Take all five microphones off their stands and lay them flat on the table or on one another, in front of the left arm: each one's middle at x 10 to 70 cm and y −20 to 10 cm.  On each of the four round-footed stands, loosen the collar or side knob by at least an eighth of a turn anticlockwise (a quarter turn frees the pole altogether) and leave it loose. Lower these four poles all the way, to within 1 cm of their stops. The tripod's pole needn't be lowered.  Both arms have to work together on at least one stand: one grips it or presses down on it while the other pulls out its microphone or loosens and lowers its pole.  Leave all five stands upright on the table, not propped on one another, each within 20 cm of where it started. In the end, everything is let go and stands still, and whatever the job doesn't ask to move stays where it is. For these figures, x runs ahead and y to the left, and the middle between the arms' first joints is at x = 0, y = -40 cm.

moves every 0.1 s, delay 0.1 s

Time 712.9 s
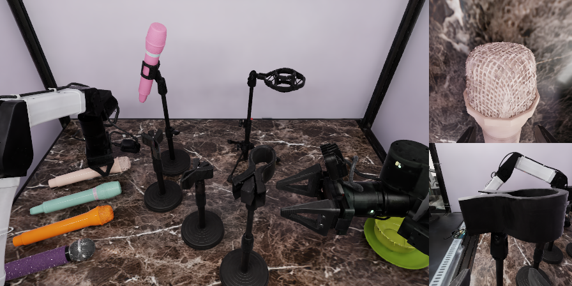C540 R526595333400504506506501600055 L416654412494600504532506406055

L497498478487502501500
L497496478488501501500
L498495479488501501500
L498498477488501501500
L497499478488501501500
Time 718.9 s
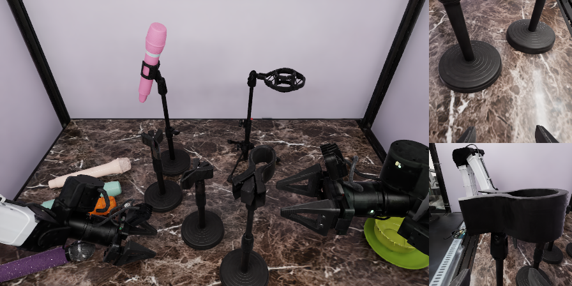C540 R526595333400504506506501600055 L468648343587549503506496400055

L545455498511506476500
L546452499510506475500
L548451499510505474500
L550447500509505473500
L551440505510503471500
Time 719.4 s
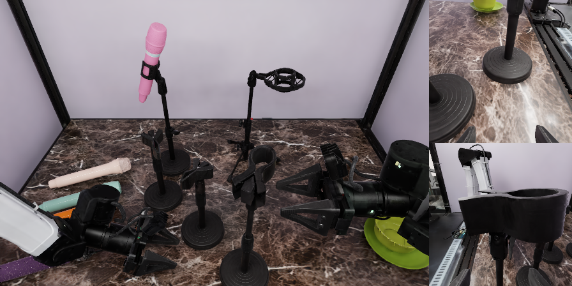C540 R526595333400504506506501600055 L481646336593536493495492400055

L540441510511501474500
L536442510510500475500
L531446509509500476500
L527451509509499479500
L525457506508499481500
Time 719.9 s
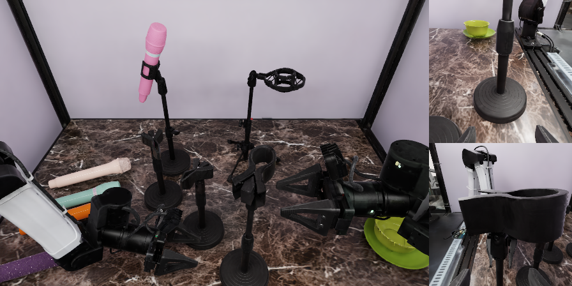C540 R526595333400504506506501600055 L491640335597523489490493401055

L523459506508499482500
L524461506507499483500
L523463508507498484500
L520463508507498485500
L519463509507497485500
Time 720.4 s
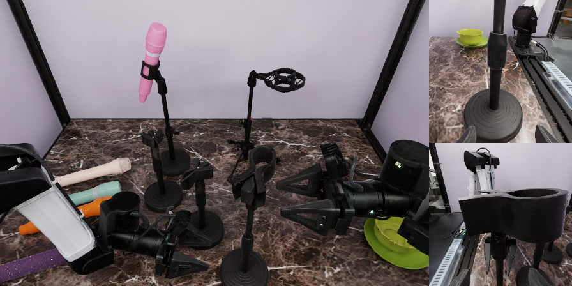C540 R526595333400504506506501600055 L497639333597517485486492401055

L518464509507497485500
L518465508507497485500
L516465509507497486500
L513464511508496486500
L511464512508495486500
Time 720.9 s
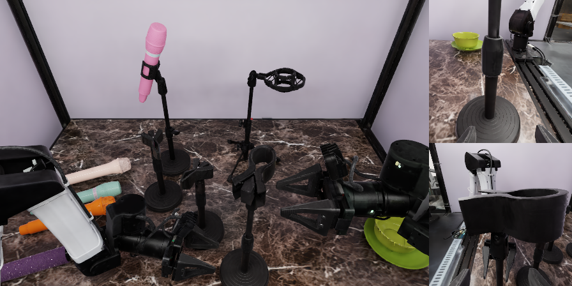C540 R526595333400504506506501600055 L500639331597514483484490402055

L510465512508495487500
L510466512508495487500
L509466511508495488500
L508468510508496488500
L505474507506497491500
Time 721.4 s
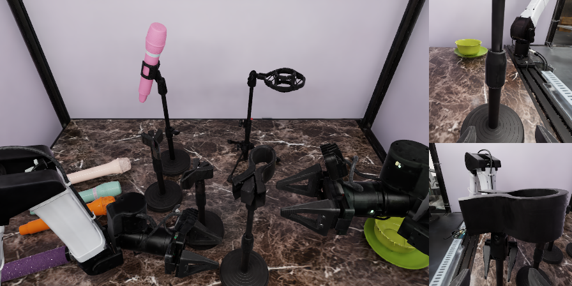C540 R526595333400504506506501600055 L502635333598509485485494401055

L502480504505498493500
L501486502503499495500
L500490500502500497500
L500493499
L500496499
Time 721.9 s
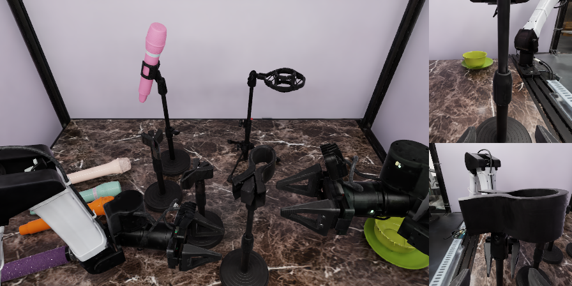C540 R526595333400504506506501600055 L503631334599504487487499401055

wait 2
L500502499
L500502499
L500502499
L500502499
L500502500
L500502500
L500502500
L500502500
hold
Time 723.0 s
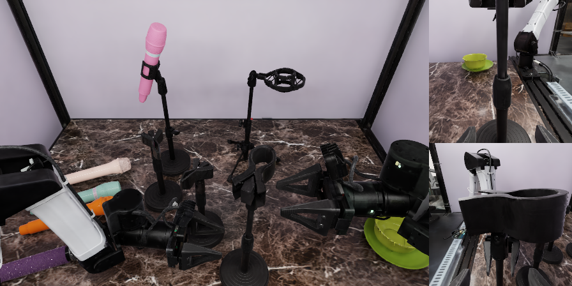C540 R526595333400504506506501600055 L503630334599503487487499401055

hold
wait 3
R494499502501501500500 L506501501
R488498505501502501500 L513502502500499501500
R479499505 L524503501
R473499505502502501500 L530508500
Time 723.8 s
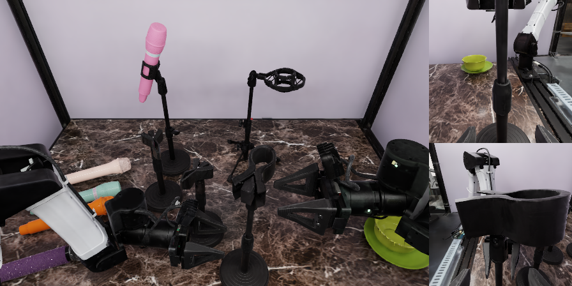C540 R523595334400505505505501600055 L506627334599502486486500401055

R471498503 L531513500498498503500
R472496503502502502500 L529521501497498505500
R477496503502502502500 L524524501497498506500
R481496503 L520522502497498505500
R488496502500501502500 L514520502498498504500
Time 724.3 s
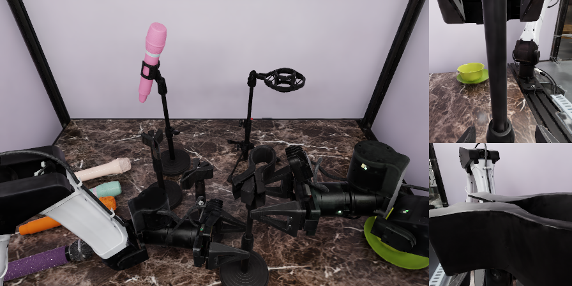C540 R513597334400506504505501600055 L518626332599501485485502401055

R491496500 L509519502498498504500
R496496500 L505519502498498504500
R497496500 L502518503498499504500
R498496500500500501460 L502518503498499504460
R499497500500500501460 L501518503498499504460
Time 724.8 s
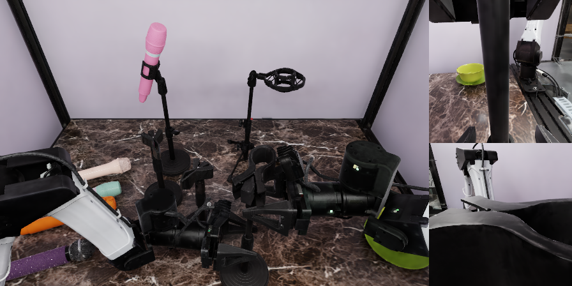C540 R511596334400505505505501600042 L520626332599501486486501401041

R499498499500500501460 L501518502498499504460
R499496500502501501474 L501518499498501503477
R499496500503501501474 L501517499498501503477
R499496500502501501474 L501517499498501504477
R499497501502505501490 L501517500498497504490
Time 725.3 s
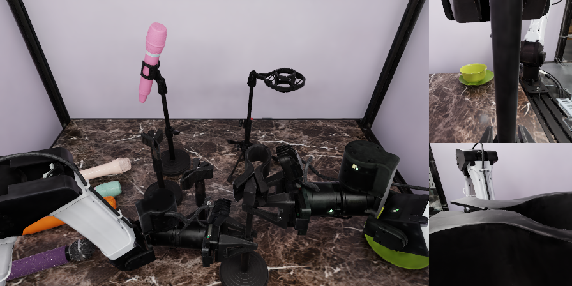C540 R511597334400506504505503600026 L520626333599500488488501401024

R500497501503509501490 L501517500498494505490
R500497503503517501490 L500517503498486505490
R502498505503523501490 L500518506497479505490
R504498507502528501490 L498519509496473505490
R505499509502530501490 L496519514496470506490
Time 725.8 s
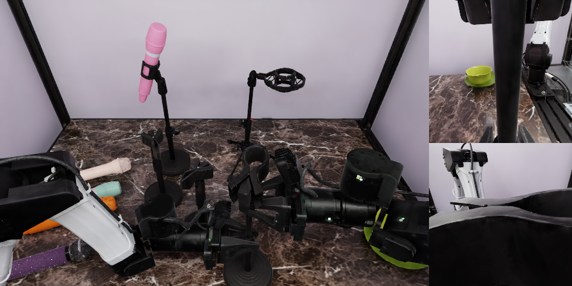C540 R510596334402506517518502598026 L521625333600498496496502400024

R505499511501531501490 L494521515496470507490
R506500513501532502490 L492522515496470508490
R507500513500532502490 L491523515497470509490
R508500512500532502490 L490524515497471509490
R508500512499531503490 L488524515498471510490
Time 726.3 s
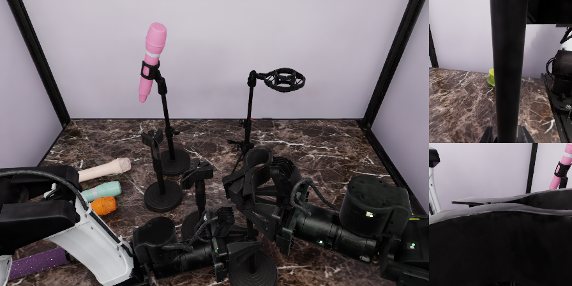C540 R510596335415506552552497585025 L522625333596495527527498404024

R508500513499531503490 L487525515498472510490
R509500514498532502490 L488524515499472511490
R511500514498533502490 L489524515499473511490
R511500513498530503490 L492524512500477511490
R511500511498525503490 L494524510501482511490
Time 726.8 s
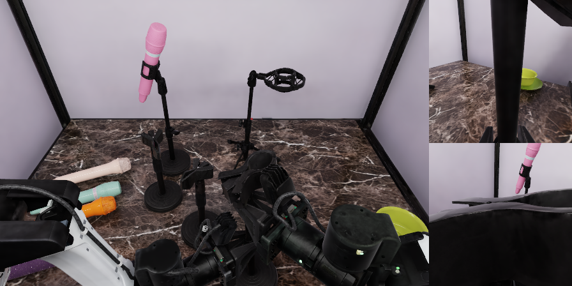C540 R509596336436505577577495564025 L520625334586497551551494414024

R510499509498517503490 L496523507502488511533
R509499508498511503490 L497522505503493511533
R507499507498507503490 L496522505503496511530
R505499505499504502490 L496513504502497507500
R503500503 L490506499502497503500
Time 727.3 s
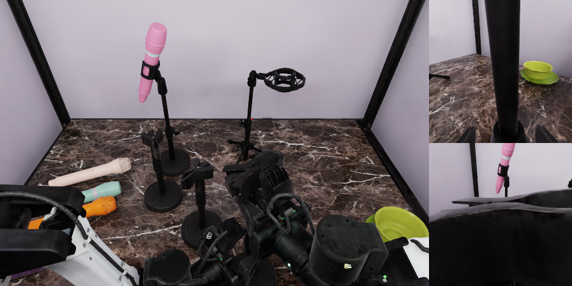C540 R511596337447504585585497553025 L520629335582502558558498418055

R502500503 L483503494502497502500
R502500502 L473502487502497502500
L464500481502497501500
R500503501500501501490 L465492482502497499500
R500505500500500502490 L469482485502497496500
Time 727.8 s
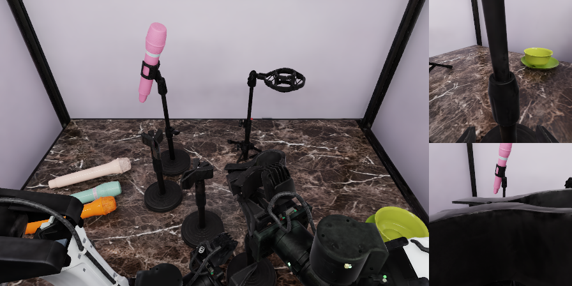C540 R512596338448504585585498552025 L513635329581509558558503418055

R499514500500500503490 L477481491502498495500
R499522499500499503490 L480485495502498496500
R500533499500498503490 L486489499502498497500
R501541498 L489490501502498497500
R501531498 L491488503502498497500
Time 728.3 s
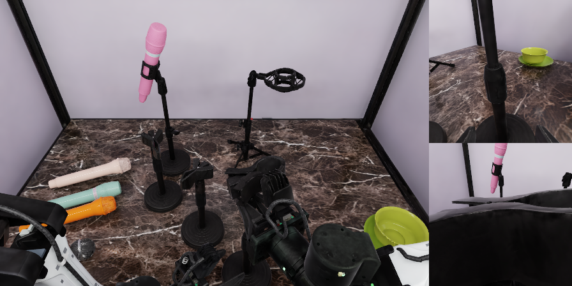C540 R512602338450502587587500550025 L509633325582507557557502418055

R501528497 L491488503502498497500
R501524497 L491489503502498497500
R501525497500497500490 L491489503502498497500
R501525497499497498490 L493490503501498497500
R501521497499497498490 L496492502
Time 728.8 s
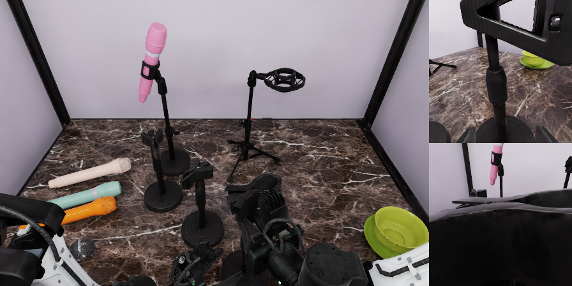C540 R512611338450501587587501550025 L507631326581505558558502419055

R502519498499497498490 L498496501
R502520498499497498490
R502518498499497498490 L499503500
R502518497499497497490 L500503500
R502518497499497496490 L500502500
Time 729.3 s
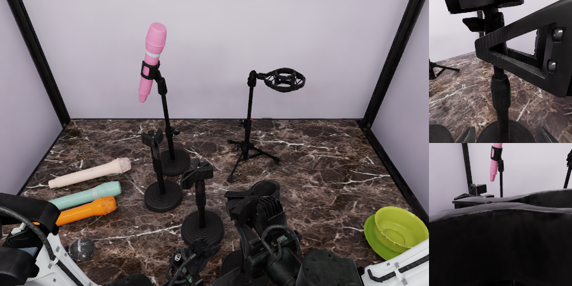C540 R511614338450502587587501550025 L506629326580503559559501420055

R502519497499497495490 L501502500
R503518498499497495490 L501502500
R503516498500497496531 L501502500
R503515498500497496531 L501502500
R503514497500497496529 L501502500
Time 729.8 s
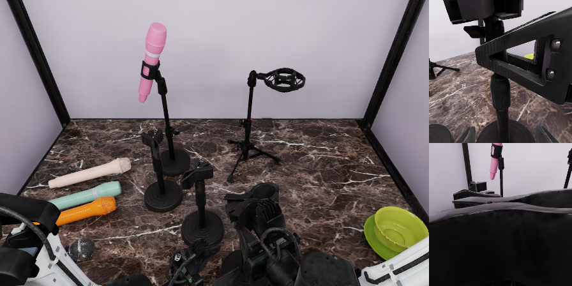C540 R511616338450502587587500550053 L506629326580503559559501420055

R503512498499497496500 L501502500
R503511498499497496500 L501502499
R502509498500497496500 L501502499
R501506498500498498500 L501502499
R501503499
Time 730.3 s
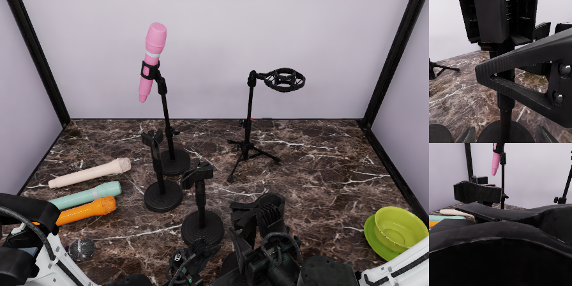C540 R512618338449504586586498551055 L506629326580503559559501420055

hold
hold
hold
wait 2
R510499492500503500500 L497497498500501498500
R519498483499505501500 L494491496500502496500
